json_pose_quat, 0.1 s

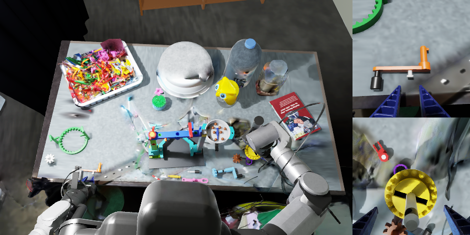R 435 -377 108, 17 -18 -97, -69 -72 1, 89. L 276 377 44, 71 -4 -70, -2 -100 4, 27. Camera 39 -12 1326, 40 0 -91, 5 -100 2
{"right": {"position": [0.435, -0.377, 0.108], "rotation": [0.051, 0.921, -0.369, 0.111], "gripper": 0.089}, "left": {"position": [0.276, 0.377, 0.044], "rotation": [0.021, 0.922, -0.002, 0.386], "gripper": 0.027}}

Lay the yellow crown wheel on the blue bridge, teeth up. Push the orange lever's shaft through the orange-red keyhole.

{"right": {"position": [0.438, -0.380, 0.109], "rotation": [0.053, 0.913, -0.389, 0.111]}}
